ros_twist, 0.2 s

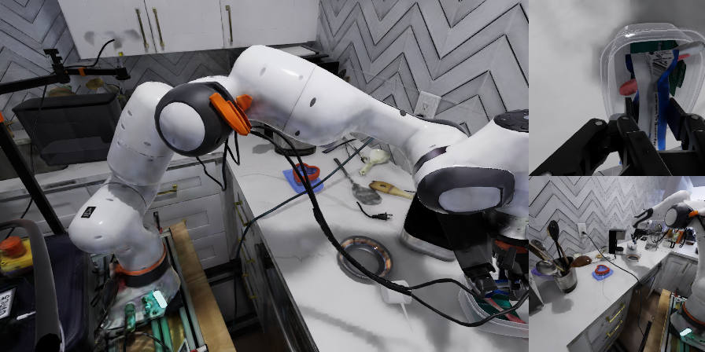R 612 -519 120, 27 -23 -93, 65 76 0, 35. Camera 81 -556 572, 38 73 -57, 88 -47 -2

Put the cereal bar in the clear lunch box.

twist: {linear: {x: -0.001, y: 0.002, z: -0.002}, angular: {x: 0.00, y: 0.00, z: 0.00}}
gripper: {position: 0.000}
